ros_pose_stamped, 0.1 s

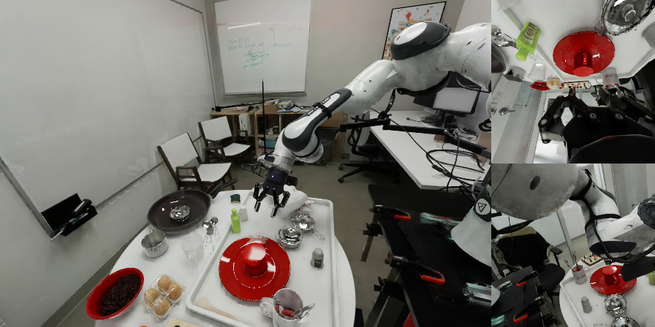R 558 -82 193, 21 69 -69, -96 27 -3, 60. Camera 424 463 669, 29 -85 -44, -95 -29 -8
pose: {position: {x: 0.5576, y: -0.0818, z: 0.1926}, orientation: {x: -0.561, y: 0.729, z: 0.225, w: 0.321}}
gripper: {position: 0.0602}

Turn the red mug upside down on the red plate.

pose: {position: {x: 0.5532, y: -0.0852, z: 0.1913}, orientation: {x: -0.556, y: 0.737, z: 0.230, w: 0.307}}
gripper: {position: 0.0604}
